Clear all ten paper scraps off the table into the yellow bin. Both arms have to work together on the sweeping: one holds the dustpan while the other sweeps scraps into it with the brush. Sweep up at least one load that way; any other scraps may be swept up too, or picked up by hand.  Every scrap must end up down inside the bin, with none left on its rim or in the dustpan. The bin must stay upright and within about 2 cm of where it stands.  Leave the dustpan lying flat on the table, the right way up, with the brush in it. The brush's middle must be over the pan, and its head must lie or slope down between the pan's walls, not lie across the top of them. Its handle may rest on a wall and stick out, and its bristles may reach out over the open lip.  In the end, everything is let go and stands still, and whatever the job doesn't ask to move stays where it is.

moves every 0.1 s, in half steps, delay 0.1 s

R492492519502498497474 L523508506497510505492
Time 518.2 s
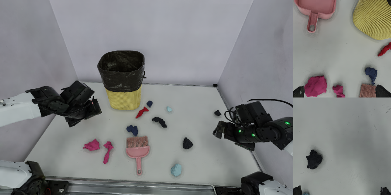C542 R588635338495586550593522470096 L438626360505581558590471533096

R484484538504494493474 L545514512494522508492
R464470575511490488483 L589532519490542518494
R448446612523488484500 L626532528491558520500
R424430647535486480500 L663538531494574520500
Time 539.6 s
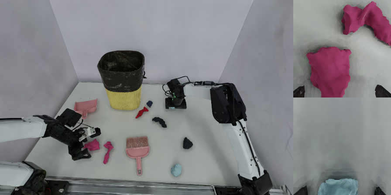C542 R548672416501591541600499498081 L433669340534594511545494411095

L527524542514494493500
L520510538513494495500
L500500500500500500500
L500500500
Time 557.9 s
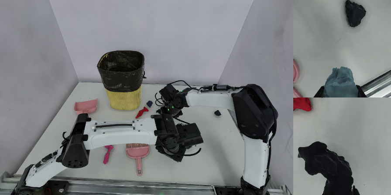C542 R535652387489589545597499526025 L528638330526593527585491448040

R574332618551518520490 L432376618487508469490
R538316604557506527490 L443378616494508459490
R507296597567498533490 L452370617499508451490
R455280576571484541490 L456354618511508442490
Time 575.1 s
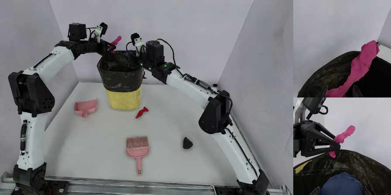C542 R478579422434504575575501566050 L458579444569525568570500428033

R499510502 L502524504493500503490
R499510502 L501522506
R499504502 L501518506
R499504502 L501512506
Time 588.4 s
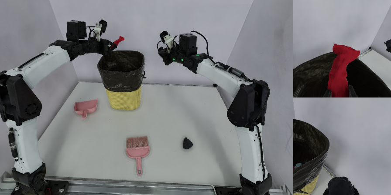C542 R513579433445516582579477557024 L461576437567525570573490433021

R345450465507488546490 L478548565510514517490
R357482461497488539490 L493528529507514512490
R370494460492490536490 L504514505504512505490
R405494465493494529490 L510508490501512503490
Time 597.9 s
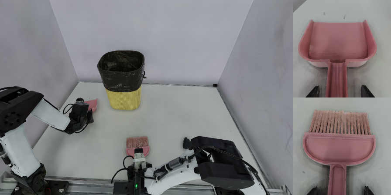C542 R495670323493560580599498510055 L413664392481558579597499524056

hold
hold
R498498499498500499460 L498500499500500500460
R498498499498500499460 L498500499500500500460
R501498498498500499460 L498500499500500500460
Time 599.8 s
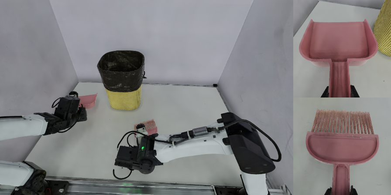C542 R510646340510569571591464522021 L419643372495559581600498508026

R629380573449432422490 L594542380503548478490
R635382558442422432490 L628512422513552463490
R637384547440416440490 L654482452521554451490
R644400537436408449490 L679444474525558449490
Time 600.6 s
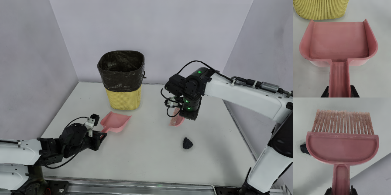C542 R558623359522593530528465589021 L458650349552553566584481450026

R656486505434392494490 L715424443526588491490
R632506495445400506490 L700464426526590501490
R607524488454408515490 L684494417527588506490
R560550483469426517490 L657520423525576510490
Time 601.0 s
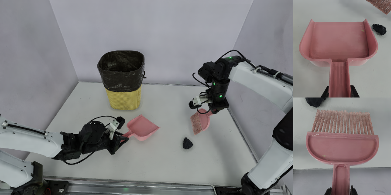C542 R585625361517598506493495600021 L486650340573553543557488419026

R530572481479442517490 L635534432522564507490
R498576489493460514490 L606534458514546507490
R483570503505474513490 L588534478509530508490
R481548514512484511490 L569514491504518508490
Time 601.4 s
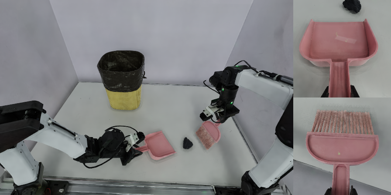C542 R590639355512599493471510595021 L500663333574561527536498407026

R483530518516492508490 L559502494500512507490
R485508519514494507490 L537500489498510506490
R488500514513496506490 L523500487497508505490
R489494509511496505490 L514502483498508503490
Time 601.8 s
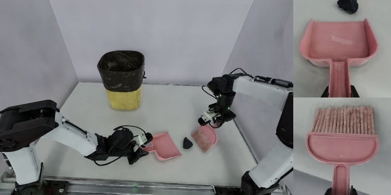C542 R590642356511599496469508595021 L505662334574562526534499406026

R489494505508498506490 L514502483498508503490
R489492505508498506490 L514502483498508503490
R491492503507498504490 L514502483498508503490
R491492503507498504490 L513502485498506503490
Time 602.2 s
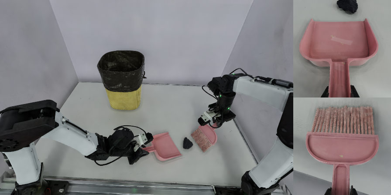C542 R589642357509600498469505595021 L505662334574562525533499406026

R494496501 L508502488
R496498499 L503504492
L499504497
L497504498
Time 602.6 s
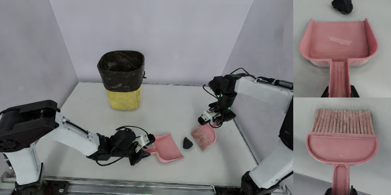C542 R589642357508600500468503595021 L507662333574563524531499405026

L498504499
L498504499
L498504499
L498504499
L498504499
L498504499
L498504499
L497504498
R489500498
R479500495 L498502499
R459500489
R442500485
R431500480
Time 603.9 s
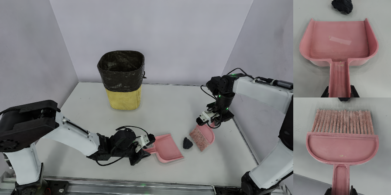C542 R584642356508600501465502594021 L507662333574563524531499405026

R428500475500508500490 L497502498
R427500472498510499490 L497500498
R425498471498510499490
R428498470497510498490
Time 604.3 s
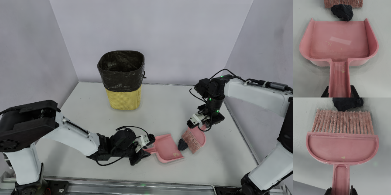C542 R572642352508600502464501593021 L507662332574563523531499405026

R429498473498510499490
R430496479498512499490
R429496483498512499490
R431496484498512499490
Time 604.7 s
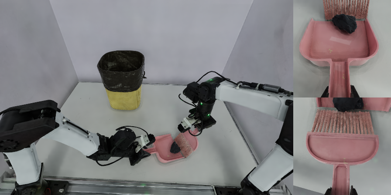C542 R561641348508600502464501593021 L507662332574563523531499405025

R432496486498512499490
R444500486497510498490
R454500493497510498490
R482486502498510499490
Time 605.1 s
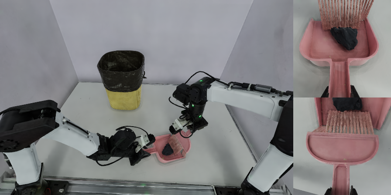C542 R553640345509600502465502593021 L507662332574563523531499405025

R503472509498510499490
R531444519500508500490 L491492499503500492490
R551424528500506500490 L485482497506500485490
R571410531503514499490 L473452504507498476490
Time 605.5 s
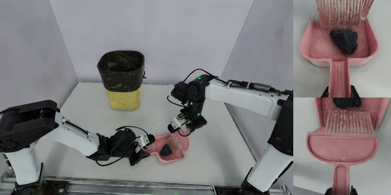C542 R554635347509600501467502595021 L505663332574563523531499405026

R577404526504520498490 L469420513510496468490
R566418516509538494490 L466376532513490467490
R557434512513552492490 L471336550514486466490
R544460510518574491490 L466304571514478469490
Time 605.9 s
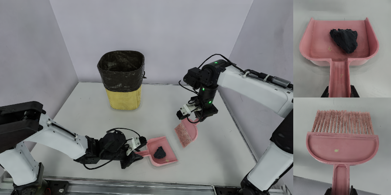C542 R563624351508600503480499598021 L497655330577560523531497405026

R537476513524592490490 L451302576514476476490
R533482520533604491490 L437318571510474485490
R529486525537612491490 L431324569510472490490
R526488525542614495490 L420332564508470491490
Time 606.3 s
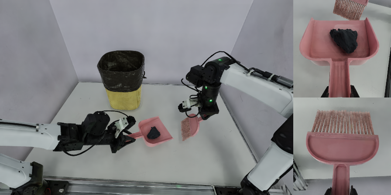C542 R566623352514599507521490597021 L487630337578553533541497409026

R525490524544614496490 L408338561510468492490
R523492523547614498490 L396344557510464492490
R519492525550612500490 L390346556511460491490
R517490528554612503490 L382350555512456489490
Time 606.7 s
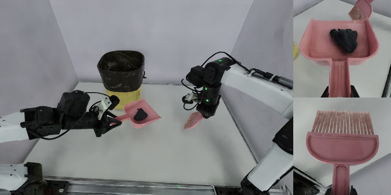C542 R569622355523596515569474567021 L470608343572553545555497416026

R517490531557610505490 L377352557515452488490
R517488531560610507490 L370358566515446488490
R517488531562608508490 L368362573516442487490
R517484531564608509490 L374374581517440490490
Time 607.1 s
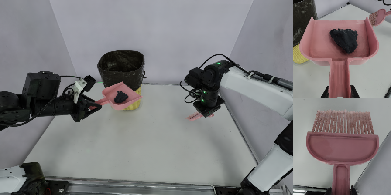C542 R571622358529593523592466520021 L450592350560551561573497432026

R518482534567606512490 L381388583516442491490
R519482532569606513490 L402406576516452494490
R519480532569604516490 L418416570517460497490
R517478531571598517490 L454436553517476497490
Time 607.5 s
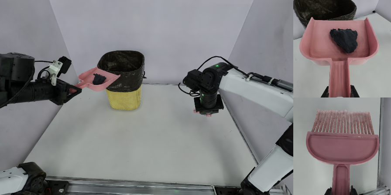C542 R573621361536589530591474469021 L435584358544553573587496450026

R517478531568592517490 L477442540518486495490
R516478526560578514490 L490442529522492493490
R515478525554564510490 L493438529524494492490
R514480522541544504490 L494432530527494492490
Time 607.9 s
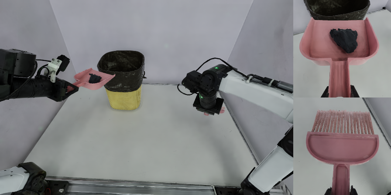C542 R574620362540585535577489438021 L434587359541556571588496452026

R512482518530528499490 L494430530527494492490
R512484518522516496490 L497434529527494492490
R512484515518510495490 L499442526524496492490
R512484515516508494490 L503460524519498496490
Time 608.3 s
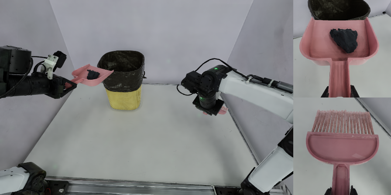C542 R574620363541584536571496430021 L433582360542551575588497453026

R510484514514506493490 L502470518514498497490
R511486512513504492490 L503478514511498498490
R508490510509502494490 L502486508508498498490
R505492506506500495490 L501496503
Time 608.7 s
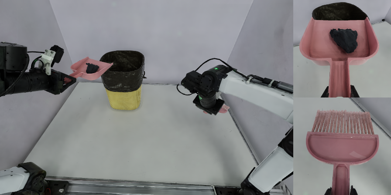C542 R575618364544581540569498428021 L433577362541546579589498454026

R503496502
L501510498
L502512497
L502512497
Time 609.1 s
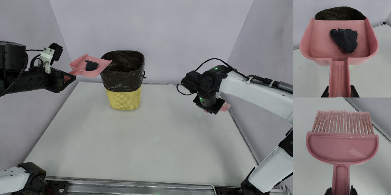C542 R576618365545579541569498428021 L433576363541544580589499455025

L502512497
L501512498
L501512498
L501512498
L501510498
L501506498
hold
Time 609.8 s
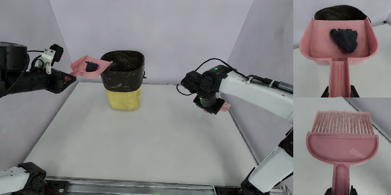C542 R576618365545579541569498428021 L433577363541545580589499455025

hold
L508496513
L514490529
L528478558
L540460583
L551448607
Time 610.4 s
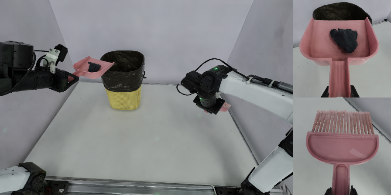C542 R576618365545579541569498428021 L436579369540549577589499455025

L555442618509500494490
L559446620512500493490
L559444623513500492490
L559456620512500489490
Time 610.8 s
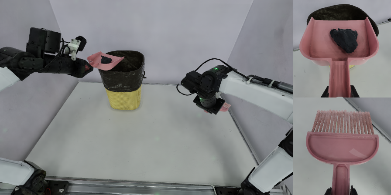C542 R576618365545579541569498428021 L445578388539552576589499455025

L559468620511498488490
L554478605501490474490
L552480591493480461490
L548480569478464437490
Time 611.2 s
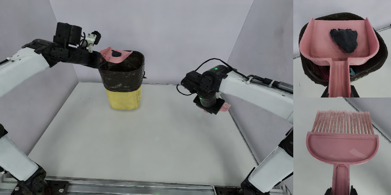C542 R576618365545579541569498428021 L454581405539552576590494458025

L546478550466450419490
L541482535454438404490
L536490525444428397490
L531502519438422392490
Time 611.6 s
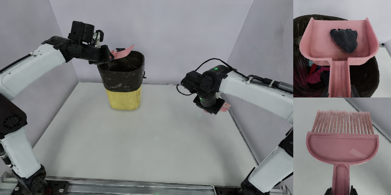C542 R576618365545579541569498428021 L462581413540551576588454484025

L529510515433418392490
L528516512433416392490
L527516511432412393490
L524516507436414398490
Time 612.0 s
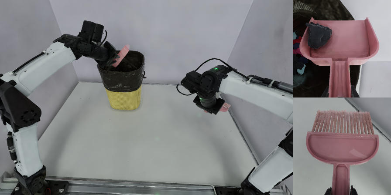C542 R576618365545579541569498428021 L468585415539555574554421531025

L523514506439416405490
L514514500447428421490
L507510500457438435490
L499504497470458458490
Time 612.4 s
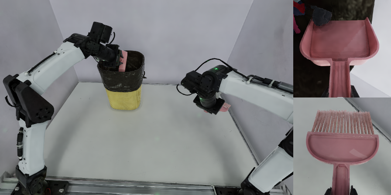C542 R576618365545579541569498428021 L472588417536559572506422562025

L495496497484472474490
L494490498492484487490
L492490497496490492490
L494490498498494496490
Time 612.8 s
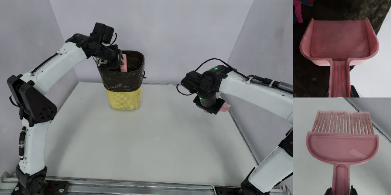C542 R576618365545579541569498428021 L472589417535561571492426567025

L494490498499494497490
L496490499
L496494499
hold
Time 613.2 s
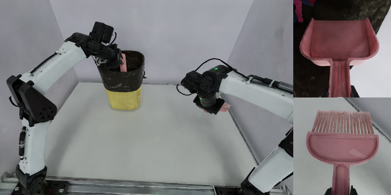C542 R576618365545579541569498428021 L472588416534561572489427567025

hold
hold
hold
hold
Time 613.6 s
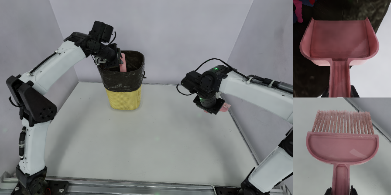C542 R576618365545579541569498428021 L472587416534561572489427567025

hold
L496496499508514513490
L491488499516526526490
L481476496534548552490
L471462493547566573490
L477448480560580587490
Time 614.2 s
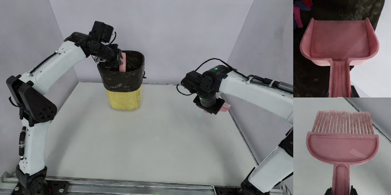C542 R576618365545579541569498428021 L471589416534562571513422561025

L484424474572590590490
L518410464574588579490
L555408458573586567490
L609416451571574553490
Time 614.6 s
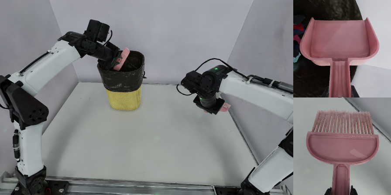C542 R576618365545579541569498428021 L471581412539556573561424525025

L650430443570566543490
L670450439570558540490
L663470449571548538490
L641526460561540542490
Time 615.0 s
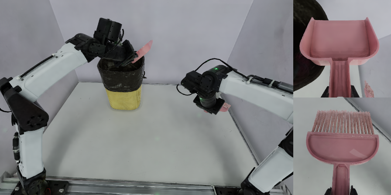C542 R576618365545579541569498428021 L496573400555543572575437480025

L626578465552536548490
L608620462539536549490
L597632457533536544490
L583636453527536538490
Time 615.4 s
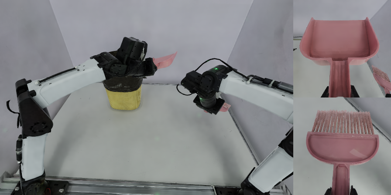C542 R576618365545579541569498428021 L515591391559545567581461456025

L574640451525534531490
L565646450521532529490
L559652448521530526490
L548654443519528525490
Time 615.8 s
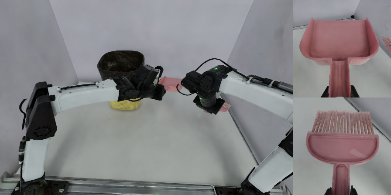C542 R576618365545579541569498428021 L526620379560554559577481439025

L539656439519526525490
L525648445518524520490
L518642452518520517490
L510628468516514508490
